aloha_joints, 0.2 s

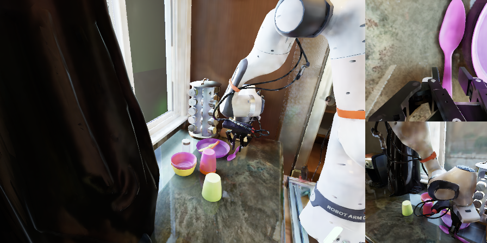R joints -3 18 -36 -143 28 156 34, 331 -321 29, 0 1 -100, 99 -16 0, 33. Camera 234 544 534, 40 -83 -39, -90 -44 0
[-0.060, 0.309, -0.637, -2.503, 0.497, 2.720, 0.590, 0.38]

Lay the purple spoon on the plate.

[-0.093, 0.363, -0.591, -2.489, 0.547, 2.762, 0.551, 0.37]
